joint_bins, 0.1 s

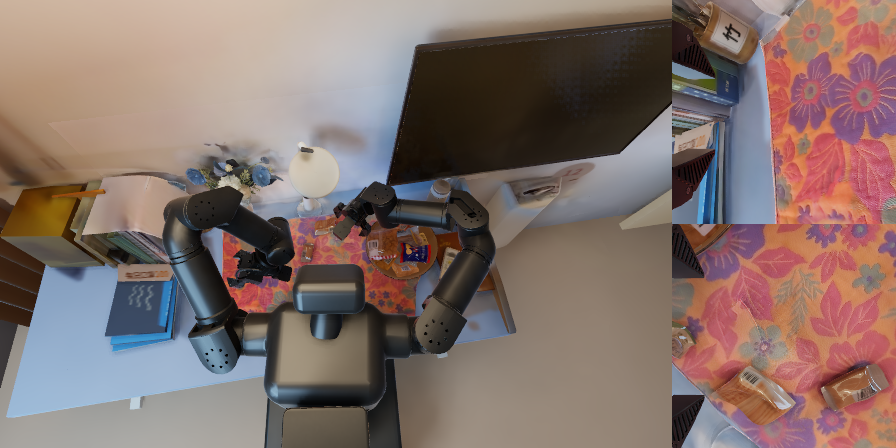R joints -100 -40 114 -108 -4 18 61, 475 -72 99, 17 10 -98, 61 77 19, 102. L joints -141 18 -142 -142 129 77 40, 269 327 178, 31 63 -71, -95 22 -23, 67. Camera -154 -27 1282, 47 1 -88, 0 -100 -1

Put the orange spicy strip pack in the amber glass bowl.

119 146 142 125 142 131 123 240 128 128 128 128 128 128 128 162
